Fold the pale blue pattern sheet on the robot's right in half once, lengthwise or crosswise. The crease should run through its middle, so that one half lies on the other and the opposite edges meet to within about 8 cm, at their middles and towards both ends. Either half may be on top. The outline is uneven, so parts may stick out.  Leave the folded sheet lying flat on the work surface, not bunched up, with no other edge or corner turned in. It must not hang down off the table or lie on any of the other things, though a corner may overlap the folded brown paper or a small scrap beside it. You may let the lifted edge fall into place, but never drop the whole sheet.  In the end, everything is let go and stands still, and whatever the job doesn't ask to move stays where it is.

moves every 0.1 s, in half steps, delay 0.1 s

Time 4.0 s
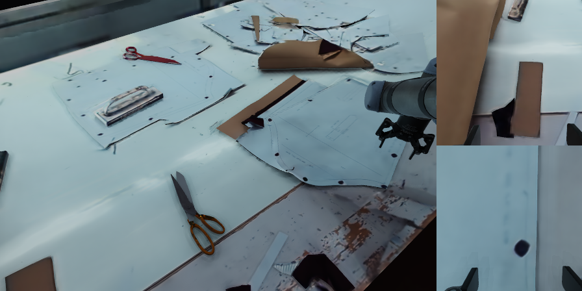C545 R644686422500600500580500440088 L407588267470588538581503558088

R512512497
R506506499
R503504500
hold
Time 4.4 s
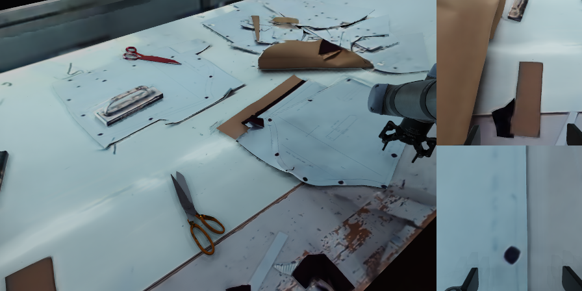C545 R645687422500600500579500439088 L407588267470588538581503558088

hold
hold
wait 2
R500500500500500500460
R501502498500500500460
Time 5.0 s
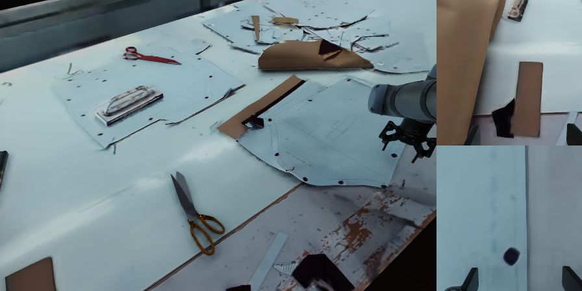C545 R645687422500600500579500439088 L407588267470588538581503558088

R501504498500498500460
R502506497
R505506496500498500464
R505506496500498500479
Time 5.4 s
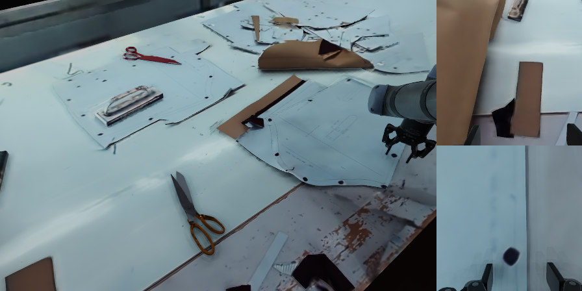C545 R645688422500600500580500440047 L407588267470588538581503558088

R505506496500498500492
R505506496500498500492
R505506496
R505508496
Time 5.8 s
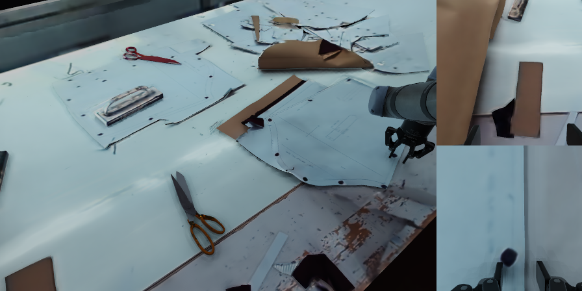C545 R646688421500600500580500440039 L407588267470588538581503558088

R502506497
R501506498
R501506498
R500508500
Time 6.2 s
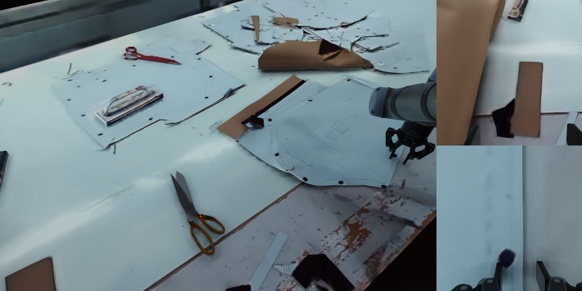C545 R646689421500600500580500440039 L407588267470588538581503558088

R500500500
hold
R500498500
R500496497
R500494497
R500492497
R501490498
R501492498
R502492501500500500460
R502490501500500500460
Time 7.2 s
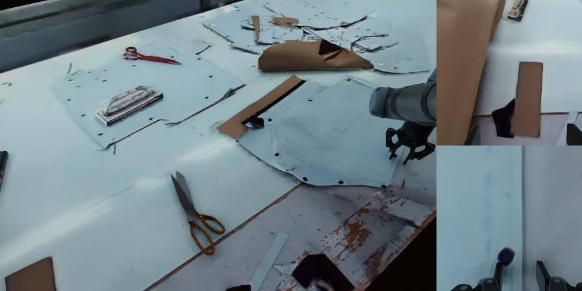C545 R646689421500600500580500440039 L407588267470588538581503558088

R502490501500500500460
R500492503
R502494501501500498472
R502494501501500498488
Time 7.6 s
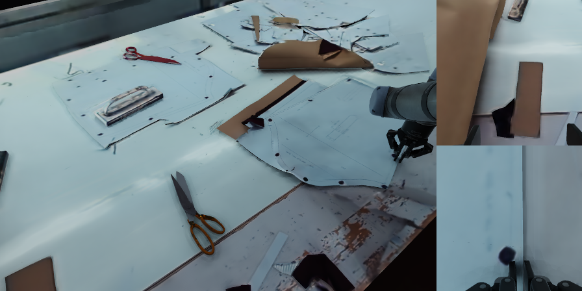C545 R646688421499600499580500440009 L407588267470588538581503558088

R502496501501500498491
R502498501500500500491
R500502500500500500491
hold
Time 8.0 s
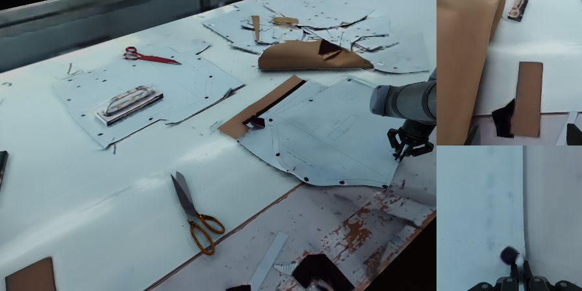C545 R647687421500600500580500440009 L407588267470588538581503558088

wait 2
R496458502
R492412504498498503491
R491368505
R488336509496500505491
R486322512494500505491
R488360509495502504491
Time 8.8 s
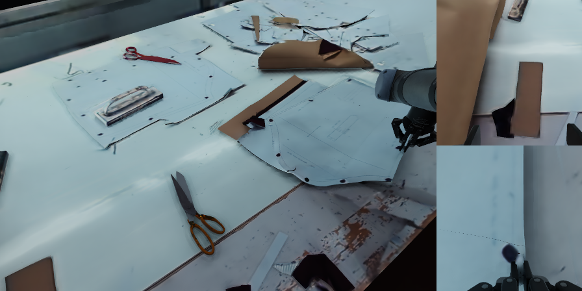C545 R646675422499600499580500441009 L407588267470588538581503558088

R486358512495502504491
R478354519494504505491
R470342525494504505491
R456334537494506505491
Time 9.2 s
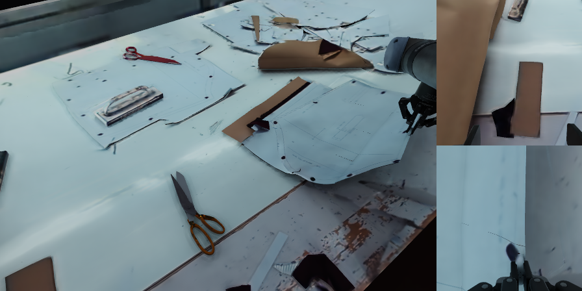C545 R644655424497600496580500440009 L407588267470588538581503558088

R445332546494508505491
R454372537496506505491
R443380547496506505491
R433388557495506504491
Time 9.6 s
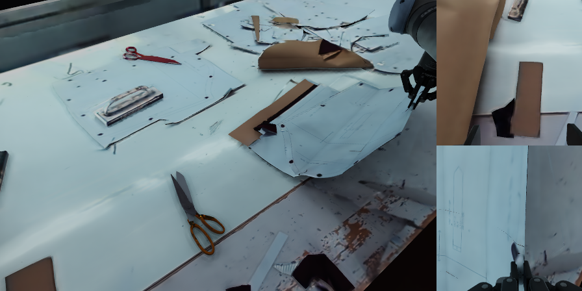C545 R638636429495600494578500437009 L407588267470588538581503558088

R417388572495508504491
R404386582496508502491
R422414566498508503491
R445442546
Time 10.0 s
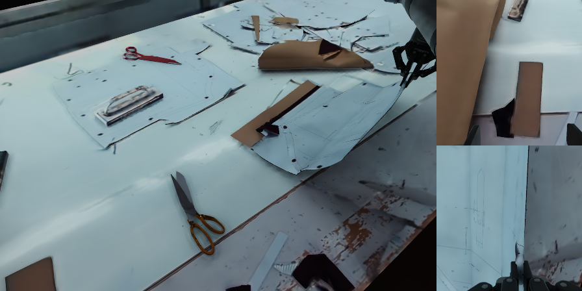C545 R628623438493599492576500435009 L407588267470588538581503558088

R468468526
R483486512
R492494507
R496498502
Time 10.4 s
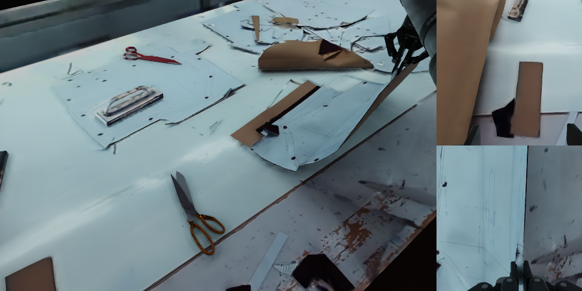C545 R624619441492599492575501434009 L407588267470588538581503558088

hold
hold
hold
hold
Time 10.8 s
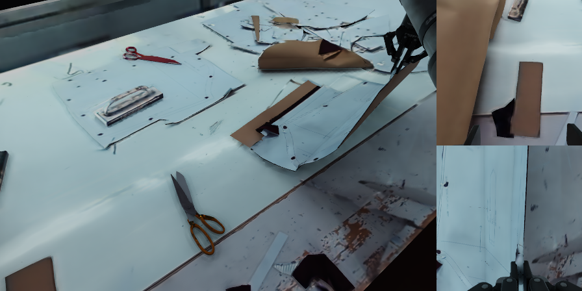C545 R624619441492599492575501434009 L407588267470588538581503558088

hold
R489514521
R456550577504502498491
R403604655508506496491
R339666729512512497491
R355648699512510497491
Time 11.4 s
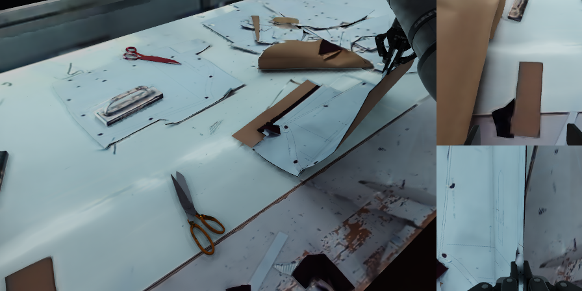C545 R617627452493600494574501433009 L407588267470588538581503558088

R387614647508508499491
R349648664510510500491
R383614622508508499491
R324668657512510501491
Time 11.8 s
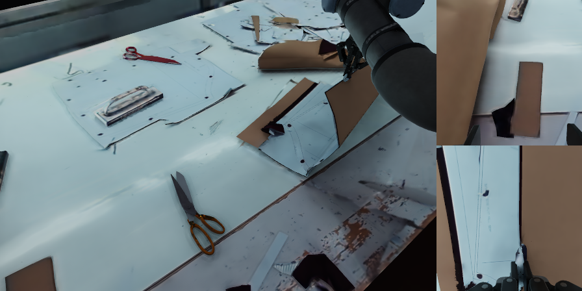C545 R600644474493600498571504430009 L407588267470588538581503558088

R357634620509508502491
R318670635510510503491
R359630598509508502491
R343644596510508503491
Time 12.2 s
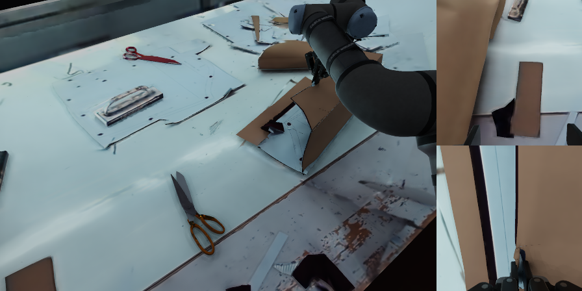C545 R581662489493600502568507427009 L407588267470588538581503558088

R364626575508506503491
R399594553506504502491
R433562534
R463534519
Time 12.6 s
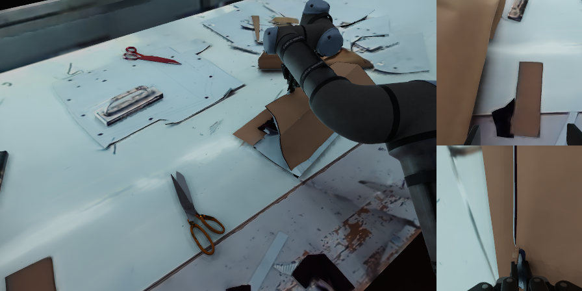C545 R567675497492600505567509426009 L407588267470588538581503558088

R481516511
R491506505
R496502502
hold
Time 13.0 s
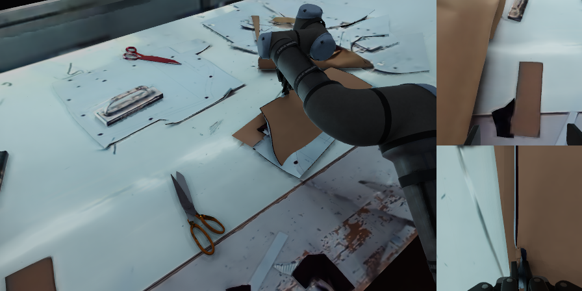C545 R564678499492599506567510426009 L407588267470588538581503558088

hold
R500498500500500500520
R503496500500500500520
R503478500500500500540
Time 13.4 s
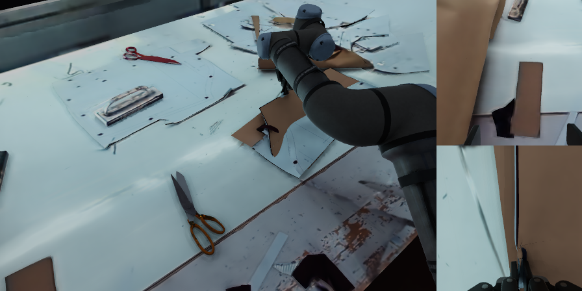C545 R564678499491599506567510426009 L407588267470588538581503558088

R503460500500500500540
R504414498504502495540
R504374498507502490540
R516338489516504482540
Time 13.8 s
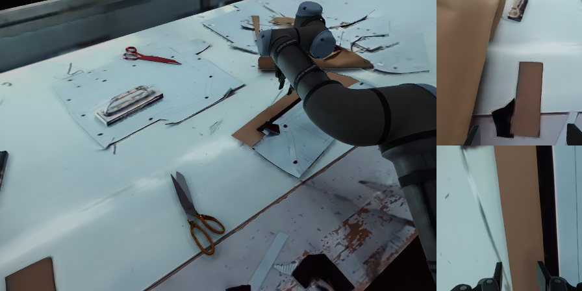C545 R564673499493600507566510426049 L407588267470588538581503558088

R525316481524504475538
R525354481520502480534
R540356468524504475523
R553356457525504474511
